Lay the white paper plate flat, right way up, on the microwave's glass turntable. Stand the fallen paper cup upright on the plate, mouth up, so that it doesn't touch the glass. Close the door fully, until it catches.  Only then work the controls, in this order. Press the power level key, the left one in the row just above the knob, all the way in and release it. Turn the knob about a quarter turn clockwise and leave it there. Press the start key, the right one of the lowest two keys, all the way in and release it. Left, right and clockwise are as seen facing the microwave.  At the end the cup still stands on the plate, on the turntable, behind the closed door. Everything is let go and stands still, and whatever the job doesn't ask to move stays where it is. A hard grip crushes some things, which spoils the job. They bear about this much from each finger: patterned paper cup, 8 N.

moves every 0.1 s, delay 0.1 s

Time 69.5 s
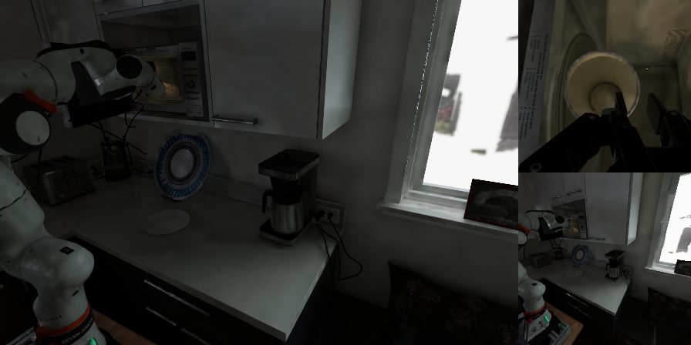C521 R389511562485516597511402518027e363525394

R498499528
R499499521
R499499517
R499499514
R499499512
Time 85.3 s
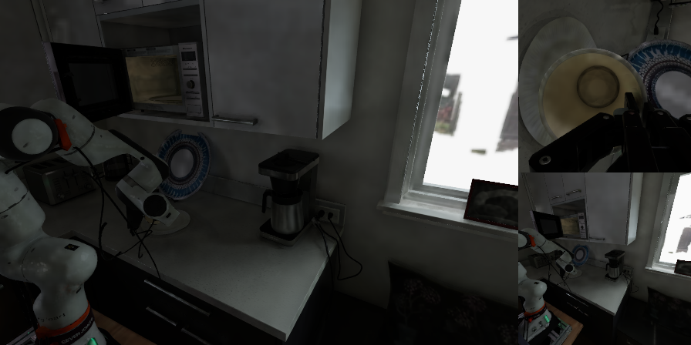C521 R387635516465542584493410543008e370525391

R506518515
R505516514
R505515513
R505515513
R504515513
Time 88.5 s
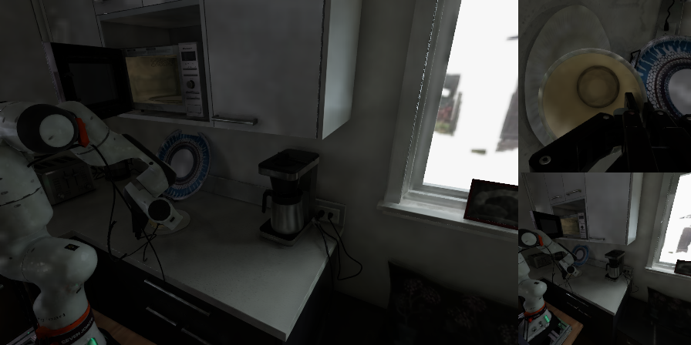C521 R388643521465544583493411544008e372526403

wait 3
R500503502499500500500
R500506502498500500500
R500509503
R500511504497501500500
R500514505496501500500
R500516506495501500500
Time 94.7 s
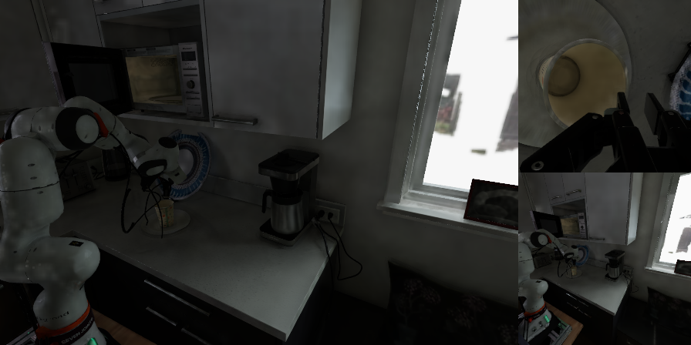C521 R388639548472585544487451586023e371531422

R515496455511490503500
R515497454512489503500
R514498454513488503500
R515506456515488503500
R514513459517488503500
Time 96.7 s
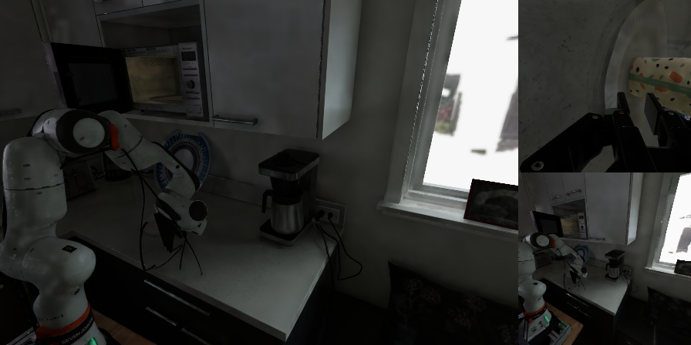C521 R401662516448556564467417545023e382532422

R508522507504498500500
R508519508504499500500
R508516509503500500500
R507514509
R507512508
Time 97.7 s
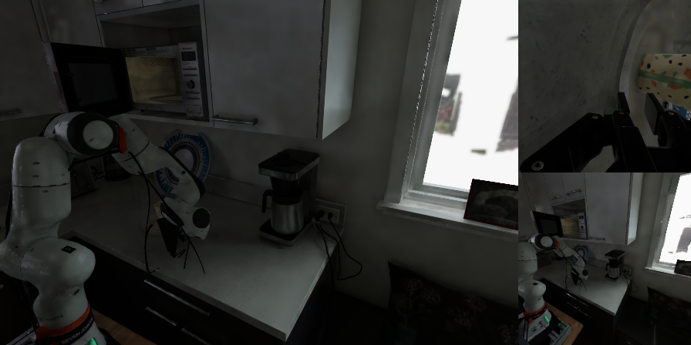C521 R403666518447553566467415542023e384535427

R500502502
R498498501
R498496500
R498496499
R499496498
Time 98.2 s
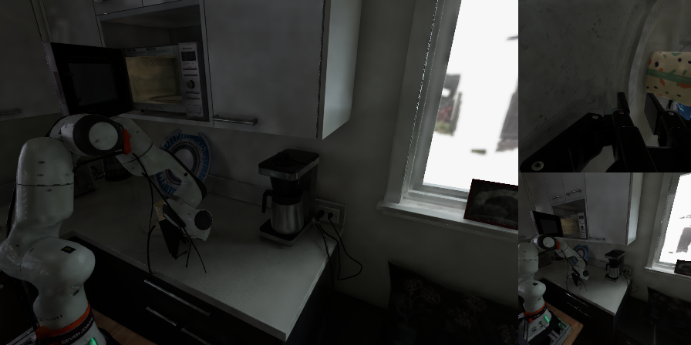C521 R403669519446553566467415542023e385537430

R499496498
R499496498
R499496498
R499496498
R499497498
R498498497
R498499497
R499500497
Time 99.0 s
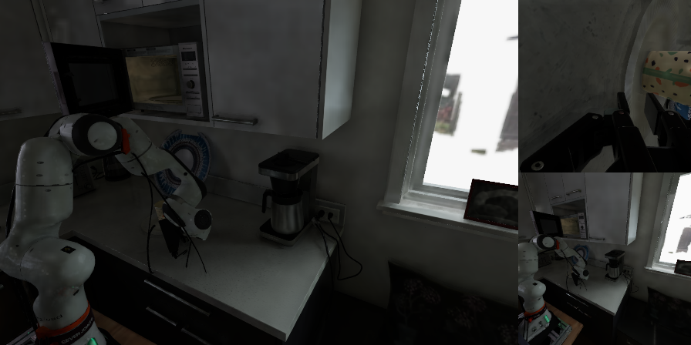C521 R403668519447553566467415541023e385536429

hold
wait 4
R502501499
R503502497
R503504497
R502507497
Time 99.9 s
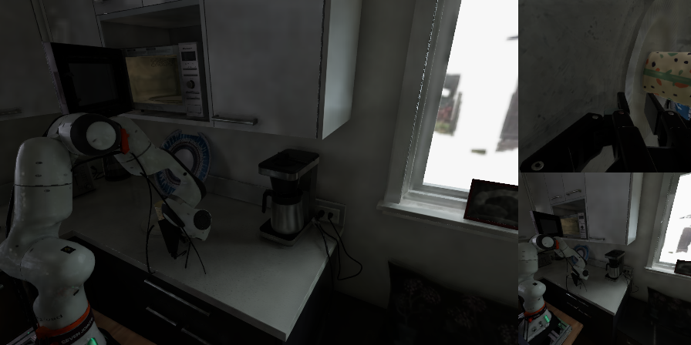C521 R403668518447553566467415542023e385536428

R501508498
R501510499
R501511500
R501512500
R501513501
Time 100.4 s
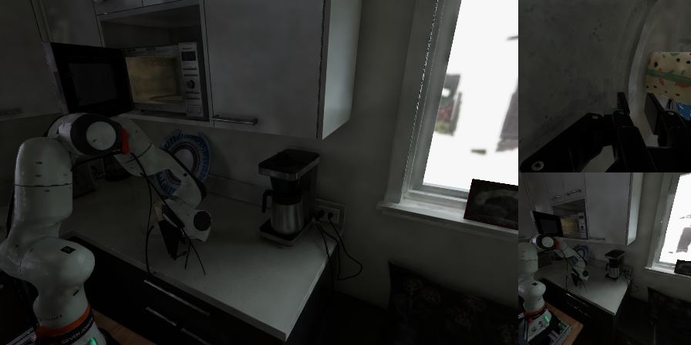C521 R403668517447553566468415542023e385536428

R501514501
R501515502
R502516502
R502516502
R502516503
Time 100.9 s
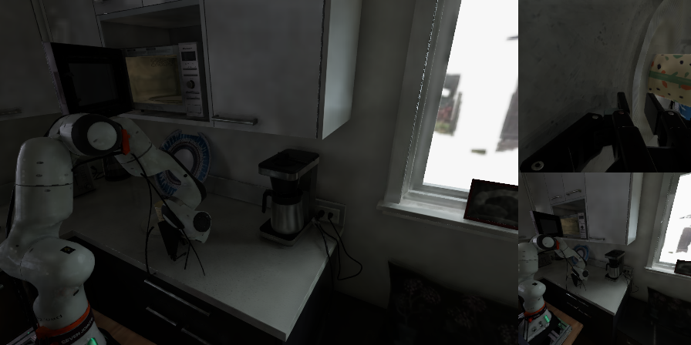C521 R403669516447554566468416543023e385536429

R503516503
R503515504
R501514505
R499513507
R497513509
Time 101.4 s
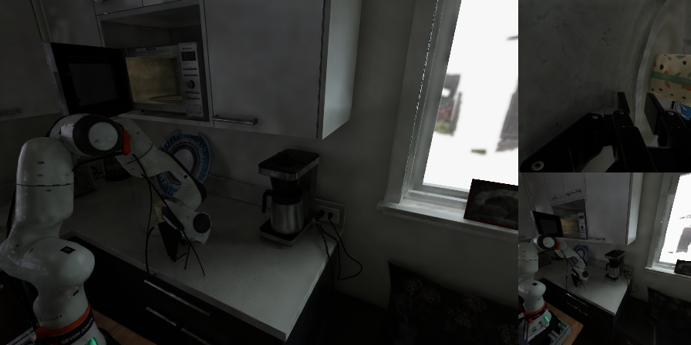C521 R403670516447553566468415542023e386537429

R496514511
R497514512
R497514513
R498515513
R499515512
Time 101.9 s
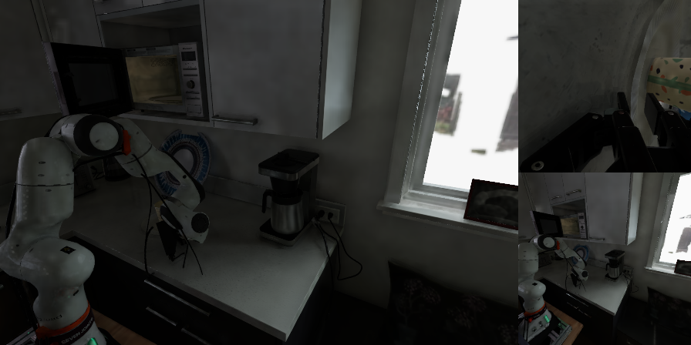C521 R400670518447552566469415542023e385537430

R500515510
R502515509
R500500500500500500500
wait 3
R500500503
R500499506500498499500
R500499508
R499499510
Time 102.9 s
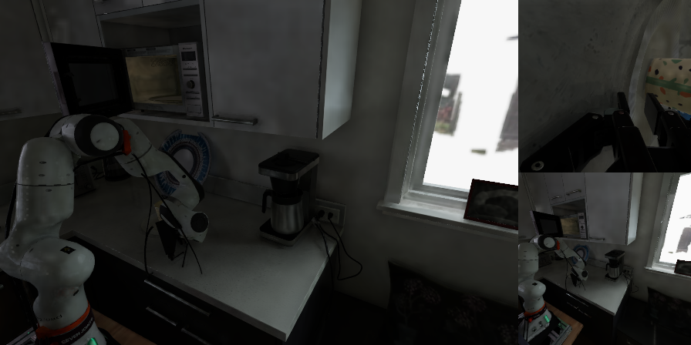C521 R400670519447552567468415542023e385537430

R498500511
R499501510
R500502508
R501502507
R502503506
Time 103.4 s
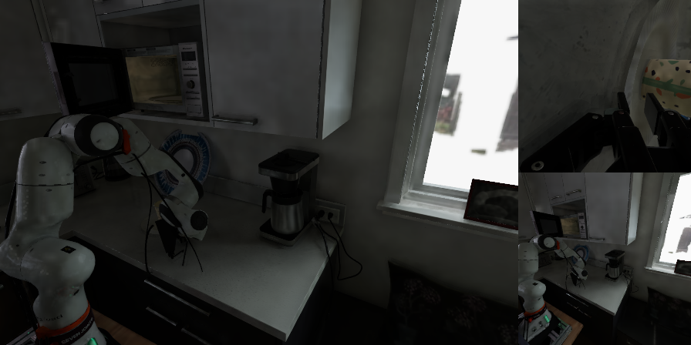C521 R399669521446552566467415541023e385537431

R502503506
R502503505
R501504504
R501504502
R501505500
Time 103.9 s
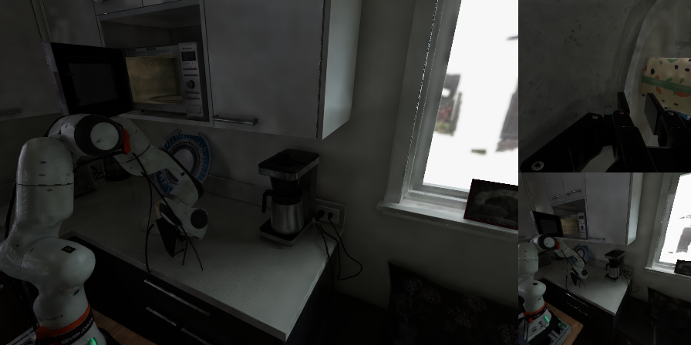C521 R399668522446552566467415541023e384537431

R502505500
R501504500
R501502500
hold
hold
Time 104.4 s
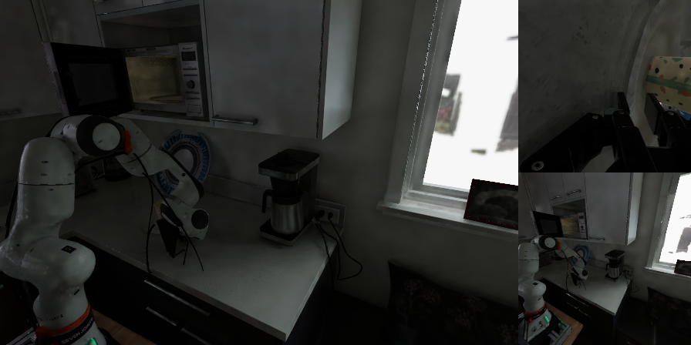C521 R399670523446553566467415542023e385538432

hold
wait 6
R499499499500500499477
R499500499500500499477
R499500499500500499479
R500500499500500499495
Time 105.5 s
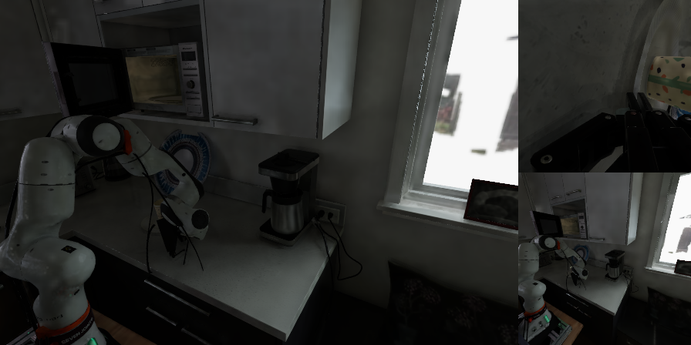C521 R399670523446553566467415541004e385538432

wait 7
R500497499502500501498
R500493499503500502498
R500487499506500504498
R499481499508500507498
R500473499511500509498
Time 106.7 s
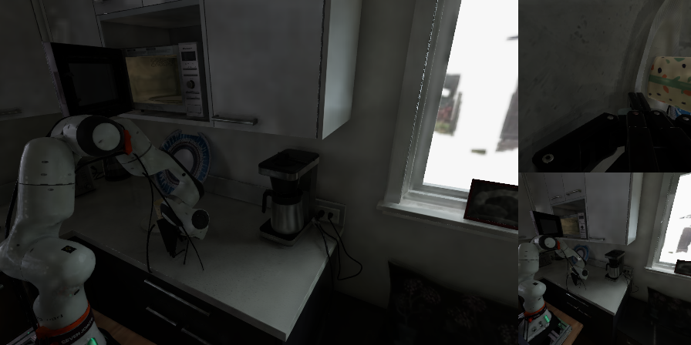C521 R399669523446552566467414540003e385538432

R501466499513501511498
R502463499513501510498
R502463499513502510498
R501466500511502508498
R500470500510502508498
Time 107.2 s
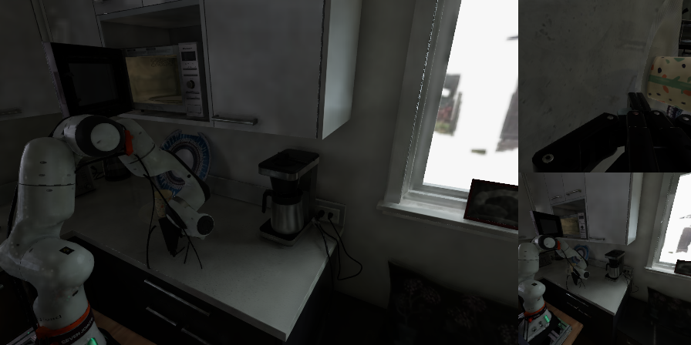C521 R399661523440538571476408529003e387537430

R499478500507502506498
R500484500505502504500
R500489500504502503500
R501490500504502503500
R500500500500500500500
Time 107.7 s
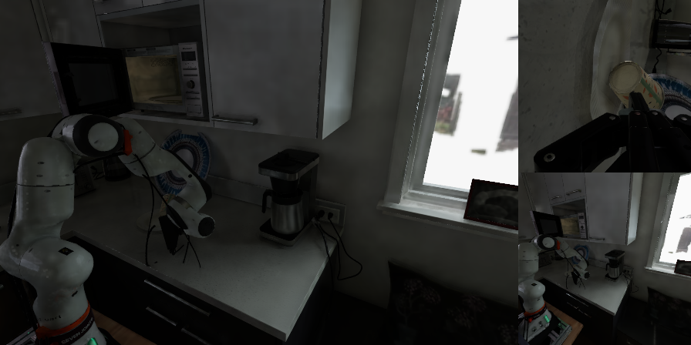C521 R399656523439533572479406525000e387537428

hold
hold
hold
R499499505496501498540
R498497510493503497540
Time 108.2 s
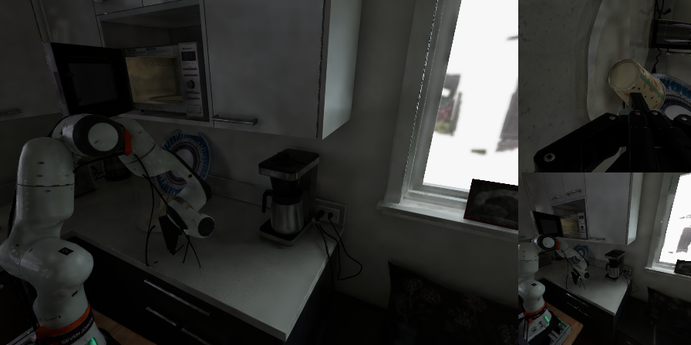C521 R399657523439533572479406526001e387536428

R496493518487505495540
R493487525483507495540
R492483531481509494528
R491481532480509494516
R492483531479509493500
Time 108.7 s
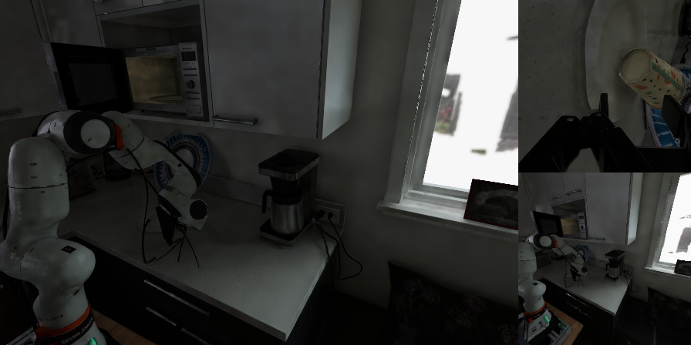C521 R398656529448550569474414543055e382534425

R494486531478509493500
R495488531478509493500
R495490533479510493500
R495493534479510493500
R494494534479510493500
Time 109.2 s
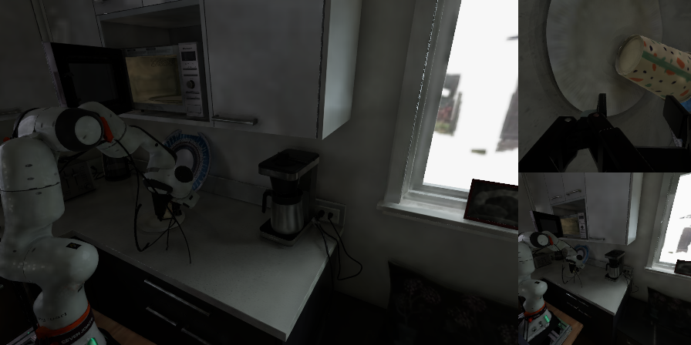C521 R396650538462573557472433568057e375531422

R494497535479510493500
R495501537479511493500
R497505538479511492500
R498508539478511492500
R498510539477510492500
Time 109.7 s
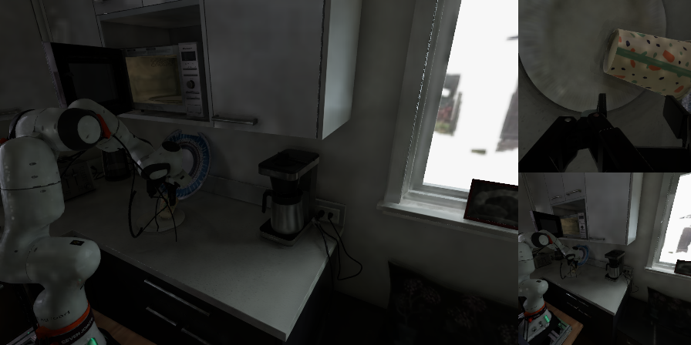C521 R392645548477589539476455586057e371533426

R498511539477510491500
R499511539477511490500
R498511539476511490500
R498511539476511489500
R499510540476510489500
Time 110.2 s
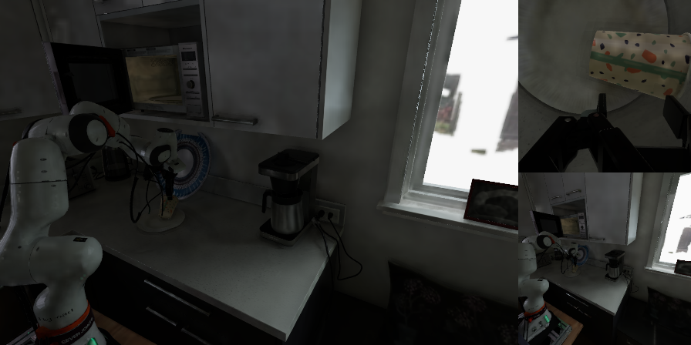C521 R389645558488598516484483597057e367540439

R500512538478509489500
R500513535480509489500
R498518526483507490500
R495522518486505491500
R494525510489503492500
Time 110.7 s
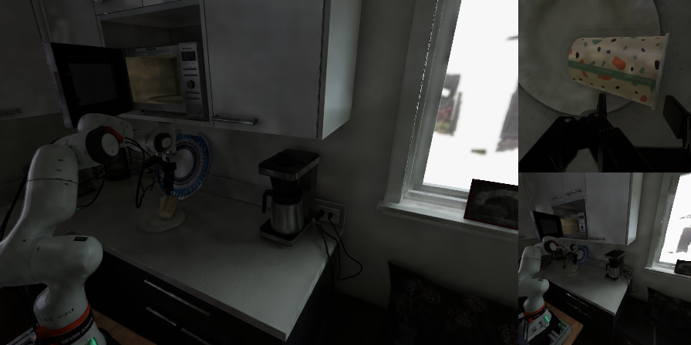C521 R385646567495600493493507599057e364556455

R494523504491502494500
R494520500492502495500
R496514499494502495500
R496512499494502496500
R496512499495501496500
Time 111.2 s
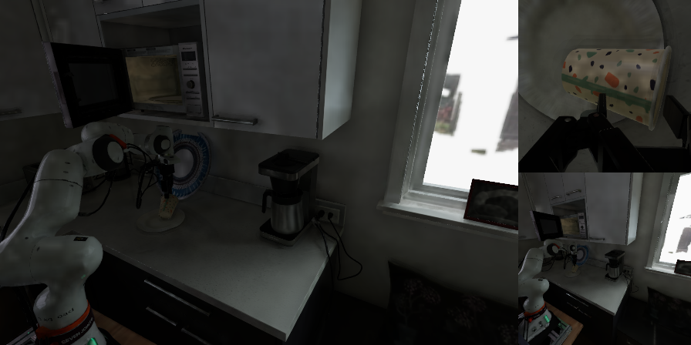C521 R382651568498599485494515599057e363564461

R496513498495501496500
R495515498495501496500
R494516498494502496500
R495515498495502496500
R497513500495502496500
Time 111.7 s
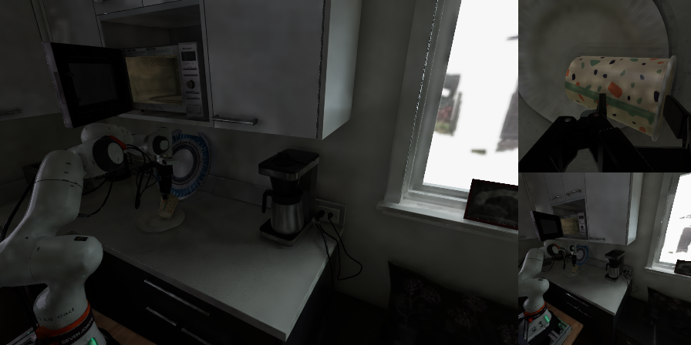C521 R380652567498598483493517598057e363565462

R500511500496501496500
R501510501497501496500
R501509501497501496500
R501509500497501496500
R500509501497501497500
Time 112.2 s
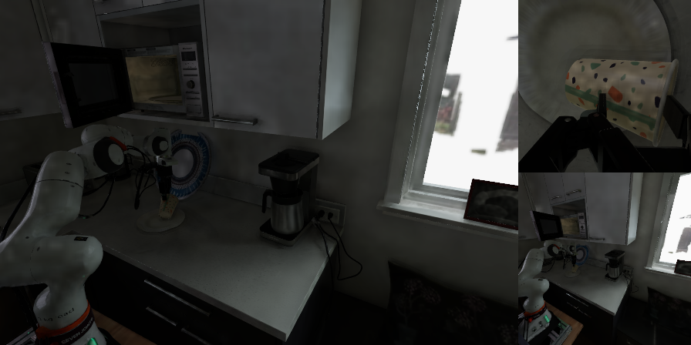C521 R379653566499598481494519598057e362567463

R500507502
R500504502
hold
R501498500
R502498499
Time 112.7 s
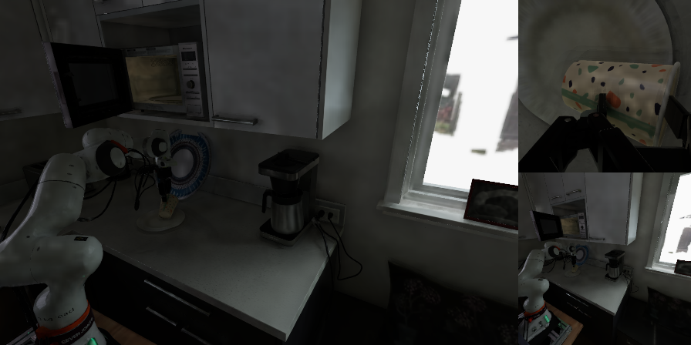C521 R379656567502598478495522598057e362570464

R502499499
hold
hold
R498499499
R498499499
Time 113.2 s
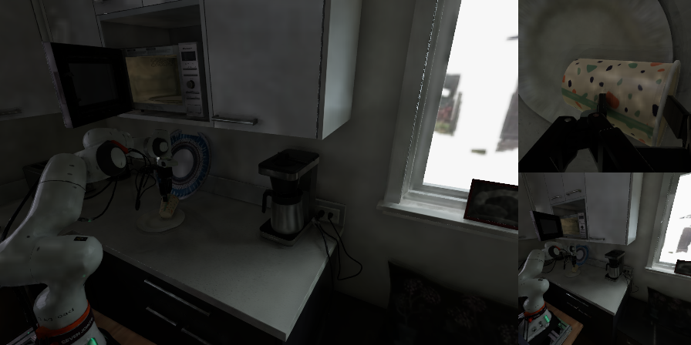C521 R380656567501598478496522598057e363570464

R498499499
R499499499
R499499499
R499499499
R499499499
R499499499
R499499499
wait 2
R502497494500502500500
R505495490500504500500
R505492486500504500500
R504489484501504500500
R503487481502503500500
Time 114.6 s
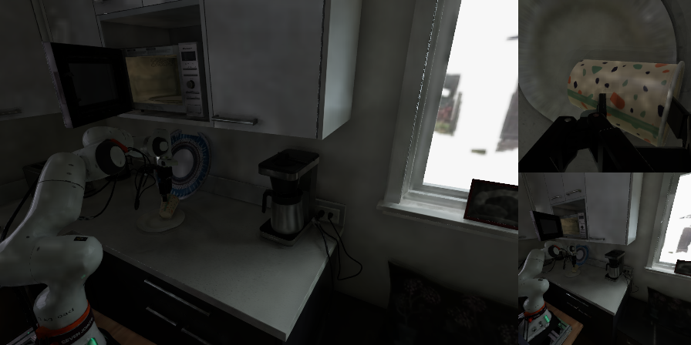C521 R380654565500598478496522597057e363568463

R502486479503503499500
R501487476504502499500
R501489475505501498500
R502492477505501497500
R503494478505501497500
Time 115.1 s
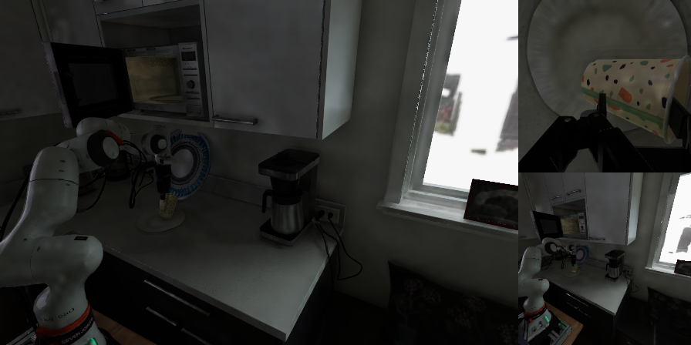C521 R380649560498598482498518598057e362558457

R504496481505501498500
R505498483506501498500
R506498485506501498500
R506498485506501497500
R505498485506500497500
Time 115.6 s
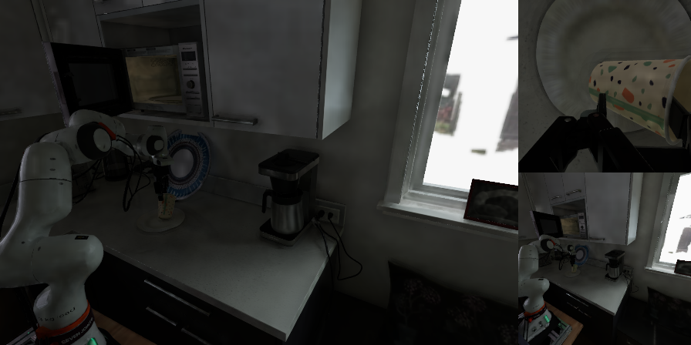C521 R380648555498599488498512599057e361549449

R505498487505500497500
R504498490504500498500
R505498493502501498500
R506499496502501498500
R507500498502501497500
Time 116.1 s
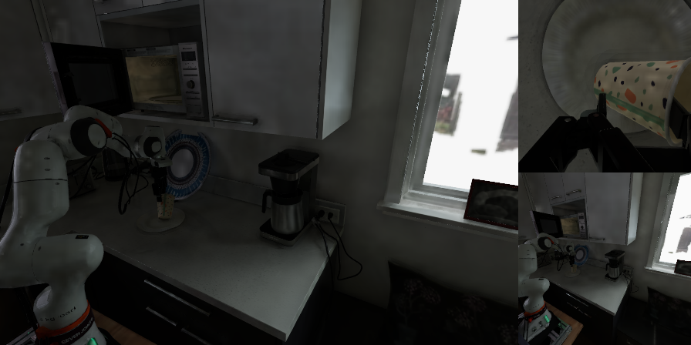C521 R379647552498600491498509600057e361545445

R506500499502501497500
R505500499
R502499499
hold
hold
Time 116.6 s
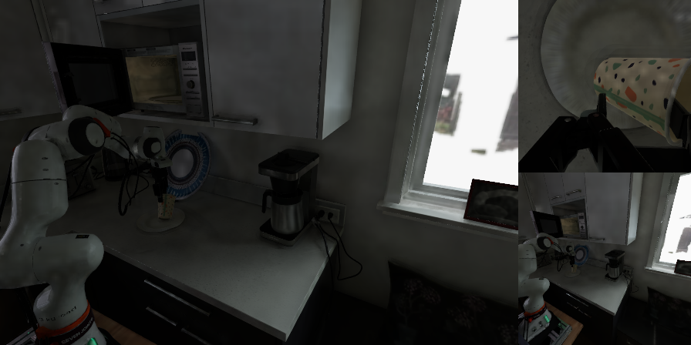C521 R381647552500600493498507600057e361544444

hold
hold
hold
hold
R501498496501496500470
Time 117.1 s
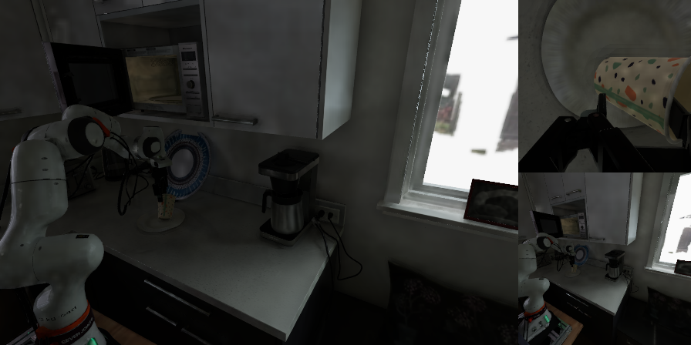C521 R381647551500600493499507600057e361543443

R502495492502492500470
R502495484503493501471
R501496477505494502487
R500499474507495502500
R500501472508496502500
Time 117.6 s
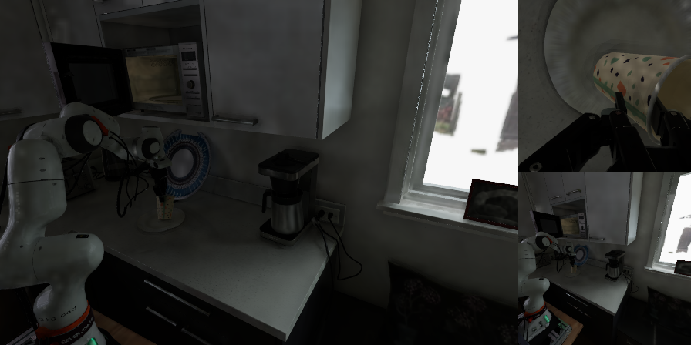C521 R382646549502600497496503600027e361540439

R500503471509496502500
R500504471509497502500
R501505472510497502500
R501505472510497502500
R501504474509497502500
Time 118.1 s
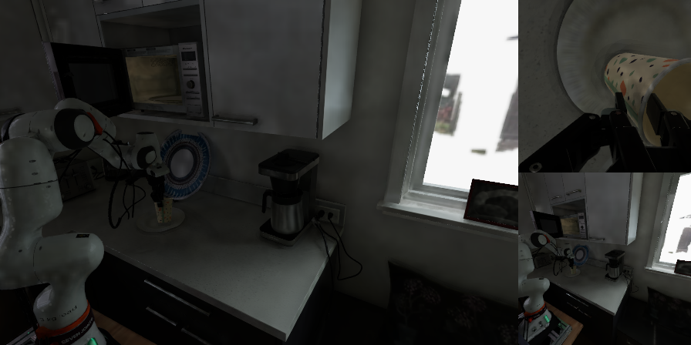C521 R382649540500600509496491600027e364534428

R501503476508497501500
R501500482506497501500
R502498486505497501500
R502487491503497500500
R503477493502497500500
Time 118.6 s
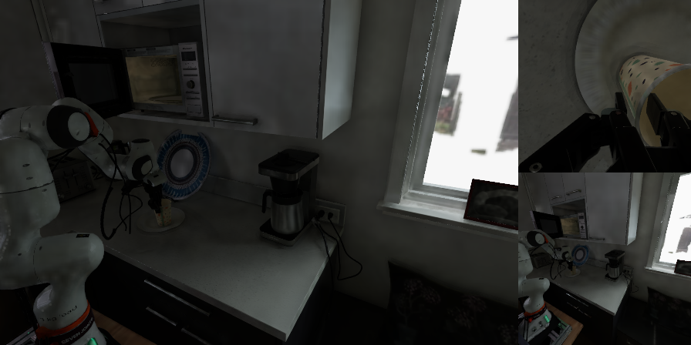C521 R382651533499599517495483598027e366530420

R505470494503496501500
R506468492504496502500
R512477488507494503500
R517487485509491505500
R523495484513488506500
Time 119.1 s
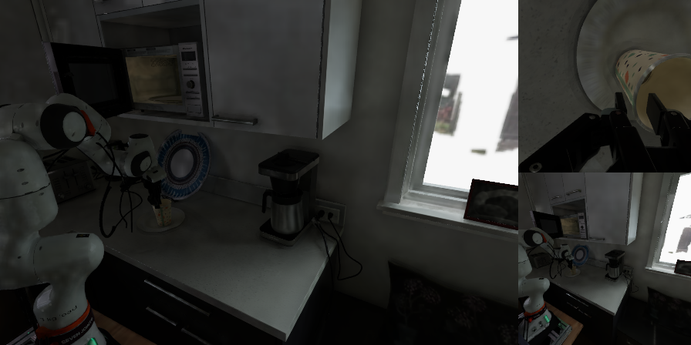C521 R383644531498597523492477597027e369528413

R526500484515487507500
R525503486517486507500
R522504488518487507500
R517506492518486507500
R513507496518486507500
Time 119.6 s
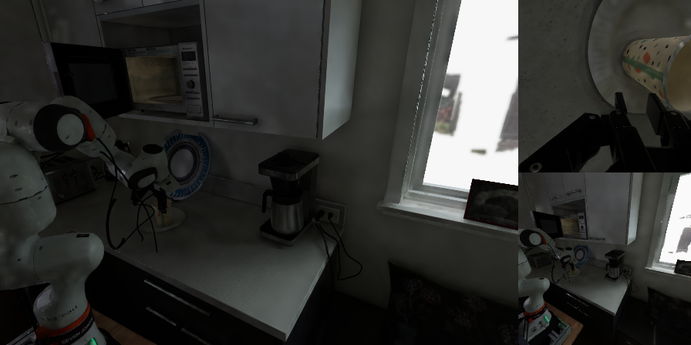C521 R392647524484591539480458589027e373526407

R509510501519486506500
R508513505519487506500
R506518509519487506500
R507523512519487505500
R508527515518487504500
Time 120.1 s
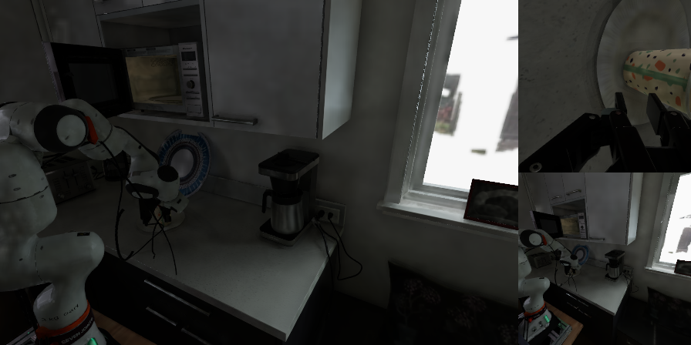C521 R392652520467577555473437572027e374527409

R510527518518488503500
R512520521514491501500
R514518522513493500500
R513514523512494500500
R512512523512494500500
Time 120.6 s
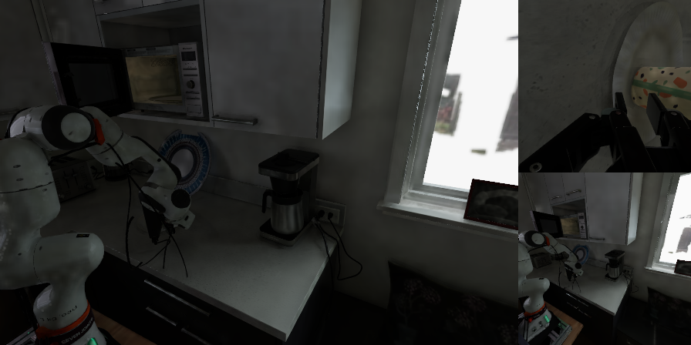C521 R391662519454565560469424558027e372530420

R513510521511495500500
R513508520510497499500
R512507520510497499500
R511507520510497500500
R511507519510497500500
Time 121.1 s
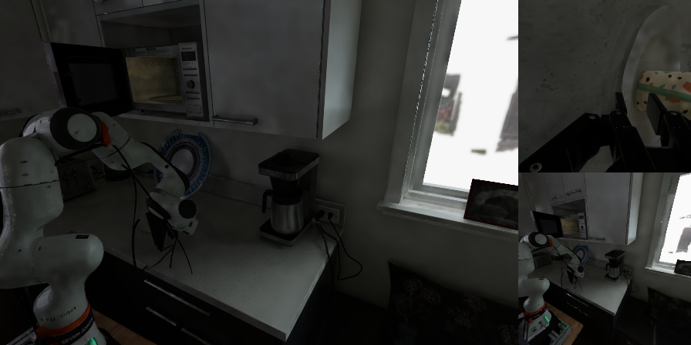C521 R391666520448559562468420550027e371534428

R512508519510497500500
R512506519508499499500
R512504519507500498500
R511501519506500498500
R510499519506500498500
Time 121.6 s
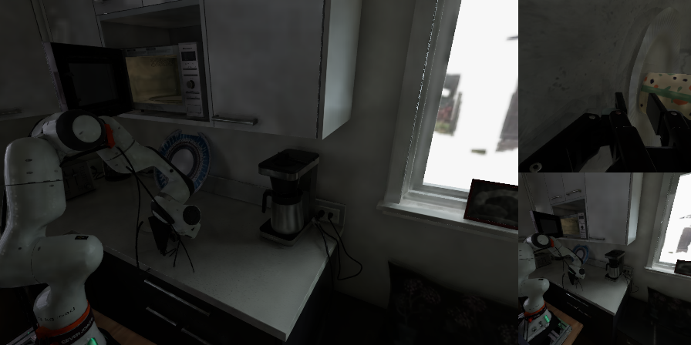C521 R391668520446556563468417546027e372536433

R510498518506500498500
R511499518506500498500
R509500514505500498500
R507502509
R503503505
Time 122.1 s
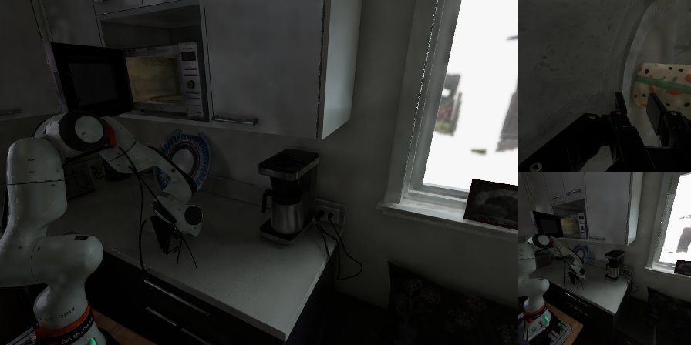C521 R394667524446553565467415542027e372537435

R500502502
hold
R499498499
R499497499
R500497499
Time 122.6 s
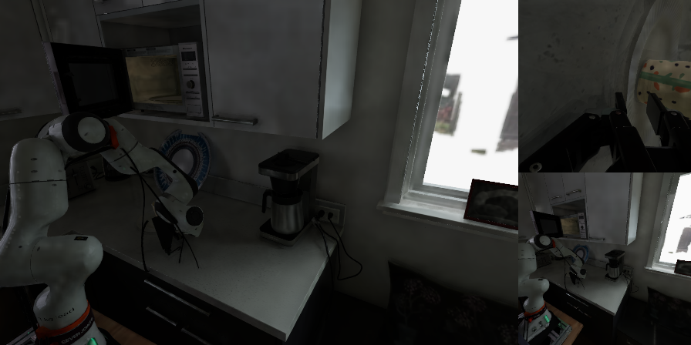C521 R394668525447553565466415541027e372539437

R500497499
R500497499
R500497499
R500497499
R500497499
R500497499
R500497499
R500497499
R500497499
R500497498
R499498498
R499500498
R498501497
R499501498
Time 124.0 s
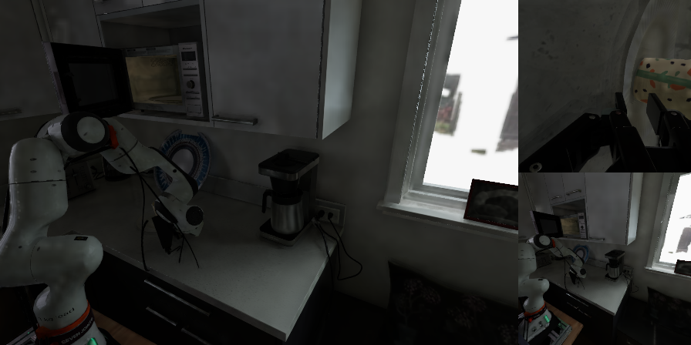C521 R394667525447553566466415541027e372538436

R499501498
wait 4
R500503500
R499505500
R499508501
R499510502
R498511504
R497512506
R495512508
R495512510
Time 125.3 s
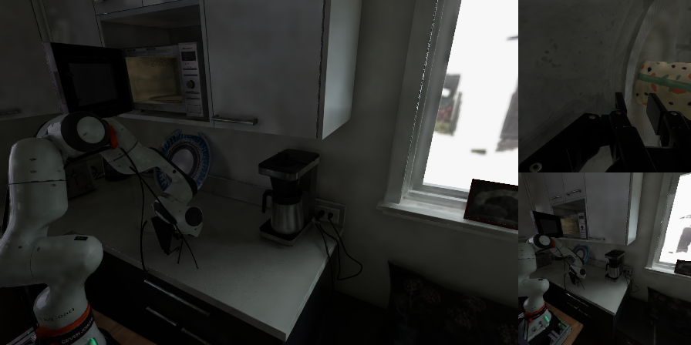C521 R393668525446553566467415541027e372538436

R496512509
R497512510
R497512511
R497512512
R497511513
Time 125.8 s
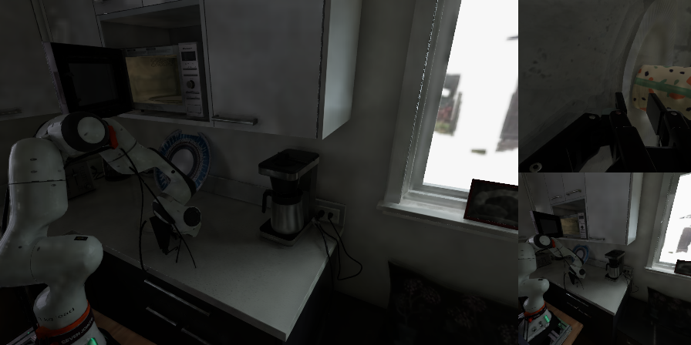C521 R391668526446552566467415541027e372538436

R499511512
R500511511
R502511510
R502511509
R502512508
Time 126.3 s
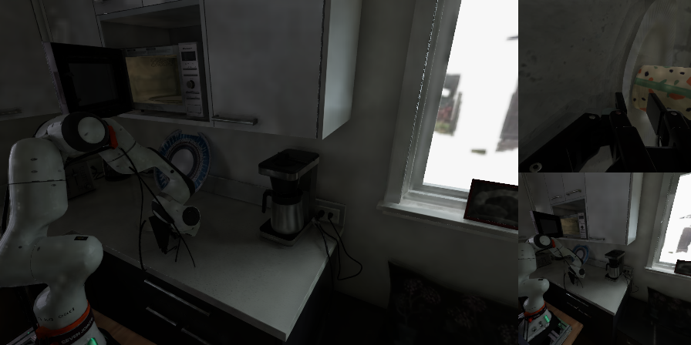C521 R390668527446552566467415540027e371538436

R501511505
R501508503
R501505500
R500505498
R500505497
